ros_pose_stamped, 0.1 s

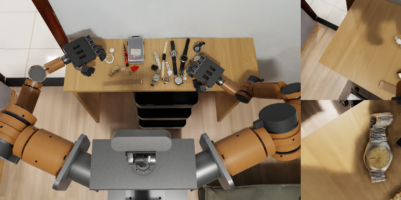R 469 -277 10, 13 14 -98, -94 -28 -17, 30, tips -95 -78 144, -91 -108 146, -67 -124 145, -37 -90 42, -19 -109 35. L 495 277 152, 0 -1 -100, 94 -34 0, 64, tips -97 71 152, -112 137 153, -88 156 151, -36 90 44, -18 109 35. Camera -161 -22 1418, 33 0 -94, -1 -100 0
right_pose: {position: {x: 0.4687, y: -0.2770, z: 0.0104}, orientation: {x: -0.800, y: 0.592, z: -0.012, w: 0.097}}
right_gripper: {position: 0.0302}
right_thumb: {thumb_x: -0.0950, thumb_y: -0.0783, thumb_z: 0.1445}
right_index: {index_x: -0.0911, index_y: -0.1076, index_z: 0.1458}
right_middle: {middle_x: -0.0667, middle_y: -0.1240, middle_z: 0.1445}
right_ring: {ring_x: -0.0374, ring_y: -0.0903, ring_z: 0.0423}
right_little: {little_x: -0.0189, little_y: -0.1089, little_z: 0.0346}
left_pose: {position: {x: 0.4950, y: 0.2766, z: 0.1522}, orientation: {x: 0.819, y: 0.574, z: -0.004, w: 0.002}}
left_gripper: {position: 0.0638}
left_thumb: {thumb_x: -0.0970, thumb_y: 0.0713, thumb_z: 0.1517}
left_index: {index_x: -0.1124, index_y: 0.1366, index_z: 0.1532}
left_middle: {middle_x: -0.0884, middle_y: 0.1557, middle_z: 0.1512}
left_ring: {ring_x: -0.0363, ring_y: 0.0901, ring_z: 0.0438}
left_little: {little_x: -0.0184, little_y: 0.1092, little_z: 0.0353}

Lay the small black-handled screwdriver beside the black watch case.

right_pose: {position: {x: 0.4686, y: -0.2770, z: 0.0200}, orientation: {x: -0.800, y: 0.592, z: -0.012, w: 0.097}}
right_gripper: {position: 0.0317}
right_index: {index_x: -0.0924, index_y: -0.1095, index_z: 0.1470}
right_middle: {middle_x: -0.0686, middle_y: -0.1269, middle_z: 0.1454}
right_ring: {ring_x: -0.0371, ring_y: -0.0903, ring_z: 0.0430}
right_little: {little_x: -0.0187, little_y: -0.1090, little_z: 0.0355}
left_pose: {position: {x: 0.4950, y: 0.2765, z: 0.1520}, orientation: {x: 0.819, y: 0.574, z: -0.004, w: 0.002}}
left_gripper: {position: 0.0629}
left_thumb: {thumb_x: -0.0964, thumb_y: 0.0715, thumb_z: 0.1515}
left_index: {index_x: -0.1120, index_y: 0.1361, index_z: 0.1532}
left_middle: {middle_x: -0.0878, middle_y: 0.1549, middle_z: 0.1513}
left_ring: {ring_x: -0.0365, ring_y: 0.0902, ring_z: 0.0435}
left_little: {little_x: -0.0188, little_y: 0.1095, little_z: 0.0347}
